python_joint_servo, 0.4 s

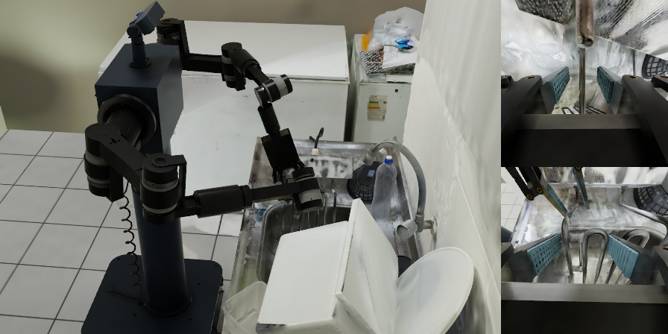R joints -6 48 -69 126 68 -72, 505 -135 70, 0 66 -75, 100 0 0, 68. L joints -6 107 -47 102 -83 13, 482 -37 46, 33 -2 -94, 92 21 32, 44. Camera 492 -1561 1166, -8 82 -56, 99 10 0
right.servo_j([-0.101, 0.836, -1.204, 2.207, 1.195, -1.265])
right.gripper.move(0.068)
left.servo_j([-0.103, 1.862, -0.824, 1.773, -1.453, 0.227])
left.gripper.move(0.044)

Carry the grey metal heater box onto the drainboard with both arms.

right.servo_j([-0.108, 0.840, -1.199, 2.205, 1.193, -1.272])
right.gripper.move(0.066)
left.servo_j([-0.094, 1.863, -0.821, 1.781, -1.448, 0.232])
left.gripper.move(0.043)
